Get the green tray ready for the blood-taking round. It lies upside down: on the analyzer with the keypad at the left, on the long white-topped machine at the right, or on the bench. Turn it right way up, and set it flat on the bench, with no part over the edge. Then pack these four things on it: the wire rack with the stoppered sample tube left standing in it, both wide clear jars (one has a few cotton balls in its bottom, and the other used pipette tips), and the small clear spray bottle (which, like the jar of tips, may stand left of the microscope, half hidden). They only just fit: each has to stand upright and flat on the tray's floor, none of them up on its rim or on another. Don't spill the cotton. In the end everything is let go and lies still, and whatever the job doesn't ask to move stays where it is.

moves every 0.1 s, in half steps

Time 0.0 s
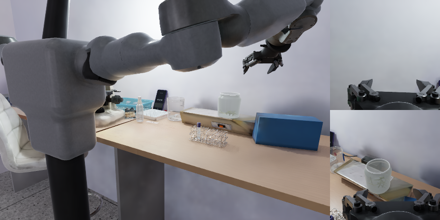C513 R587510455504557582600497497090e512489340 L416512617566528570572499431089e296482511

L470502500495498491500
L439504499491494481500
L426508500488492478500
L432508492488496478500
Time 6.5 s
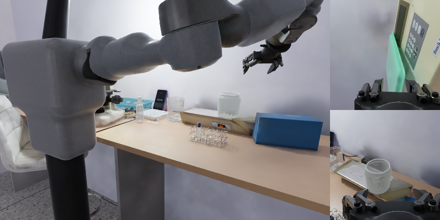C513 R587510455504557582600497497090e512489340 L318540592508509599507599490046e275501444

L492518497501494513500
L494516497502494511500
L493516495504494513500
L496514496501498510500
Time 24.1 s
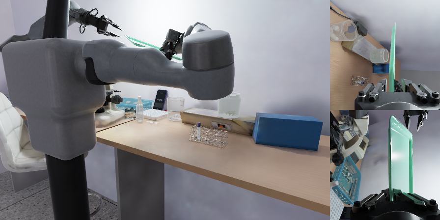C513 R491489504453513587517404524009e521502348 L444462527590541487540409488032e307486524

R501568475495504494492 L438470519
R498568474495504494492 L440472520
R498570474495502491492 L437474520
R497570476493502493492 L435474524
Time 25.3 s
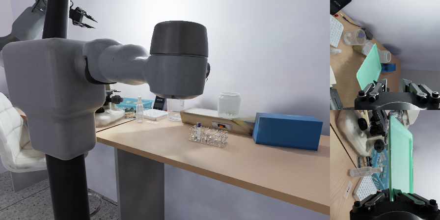C513 R491525492461528588502405531009e506500334 L409450538590541486540409488032e297489515

R496548484 L455478517e491492487
R496548484496502496492 L483492511
R494562481496502493492
R494572479495502494492
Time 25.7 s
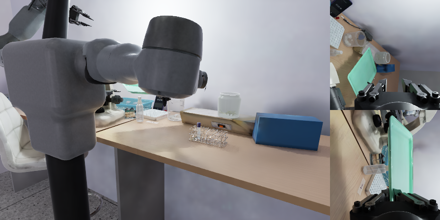C513 R490536489463532587497406533009e503499332 L405448540590541487539409488032e296488513

R495546486
R496546487497502497492
R498560486496504493492
R496572481493504493492
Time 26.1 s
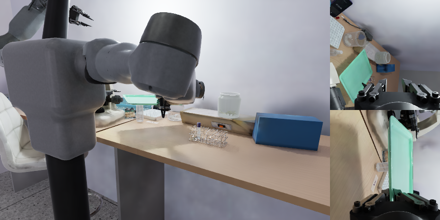C513 R490548486467536587493407536009e501499331 L405448540590541487539409488032e296488513

R493544487
R496546490496502498492
R499562490496502493492
R496574487495502494492
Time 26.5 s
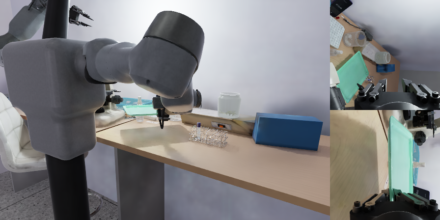C513 R491559484470540587489408538009e502498332 L405448540590541487539409488032e296488513

R495546491
R495546494494500497492
R500552497495500494492
R496554496494500497492
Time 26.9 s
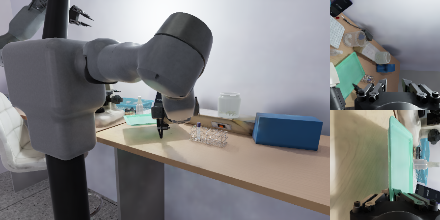C513 R491569483472544586486410541009e505498334 L405448540590541487539409488032e296488513

R496534496
R494528497494500500492e519490515
R499528499493500498492e521492516
R494526500493498498492
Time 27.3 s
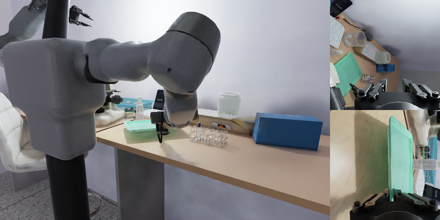C513 R491575483473547584485412545009e509497336 L405448540590541487539409488032e296488513

R497522500
R497518500496500498492
R499518499
R494514500497500500492
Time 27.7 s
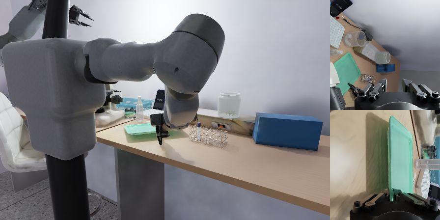C513 R491578483474549583484413547009e511497338 L405448540590541487539409488032e296488513

R496516498496500498492
R499516499
R497512497
R497510494
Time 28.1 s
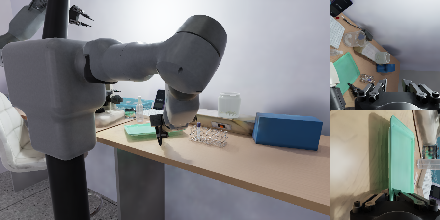C513 R491579484474550583484413547009e512497339 L405448540590541487539409488032e296488513

R497510494
R497510494
R499510496
R499508496
R499508496
R499506496
R499504496
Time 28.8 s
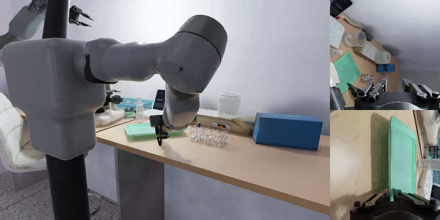C513 R490580483474550582484414548010e512497339 L405448540590541487539409488032e296488513

R499504499
hold
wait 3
R500502500
R500506500
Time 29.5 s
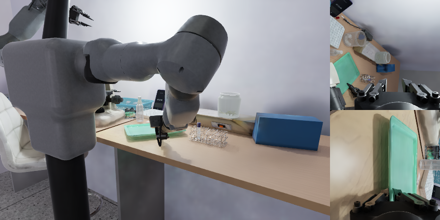C513 R490581483474551582484414548010e512497339 L405448540590541487539409488032e296488513

R500504500499500501514
R500500500499500501511
R501496501501500501508
R503500500
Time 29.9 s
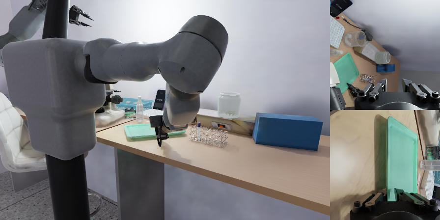C513 R490581483474551582484414548018e512497340 L405448540590541487539409488032e296488513

hold
hold
R505498490
R508496479
R512492472
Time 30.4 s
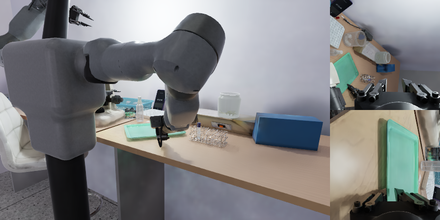C513 R490581480473551581484414549018e510496337 L405448540590541487539409488032e296488513

R515490472
R518486467
R520482460
R518460475
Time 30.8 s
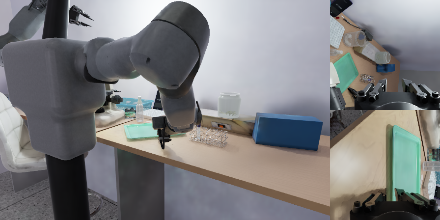C513 R493579472473552581484415550019e502494332 L405448540590541487539409488032e296488513

R514440492
R499438523495506507500
R494450544488510517500
R481454564486508521509
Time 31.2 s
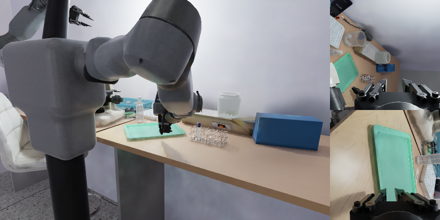C513 R494572476473557578496419558020e502493332 L405448540590541487539409488032e296488513

R479460571484508521509
R473462574484508521514
R474462575485508522510
R472462575485506522513
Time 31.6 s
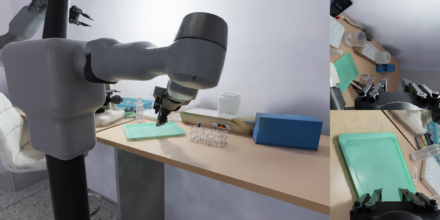C513 R490567488470564570516430570036e517497344 L405448540590541487539409488032e296488513

R477464576485508522509
R477462576484508523512
R477464576484510523508
R480464578485510522512
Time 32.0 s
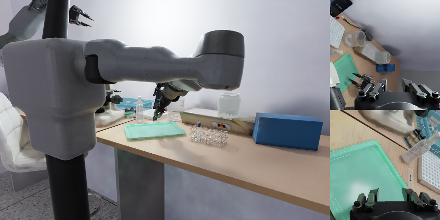C513 R487563501463568563534447578049e531500362 L405448540590541487539409488032e296488513

R477466576485508522509
R480466576482510522512
R479466574482510522508
R479464574484510523510
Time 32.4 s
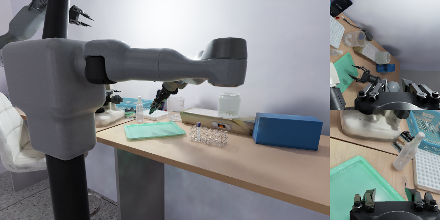C513 R483559513456571555549467581062e539501381 L405448540590541487539409488032e296488513

R480466573482512522507
R488476549491506511500
R486476543494504511500
R487476542490508515500
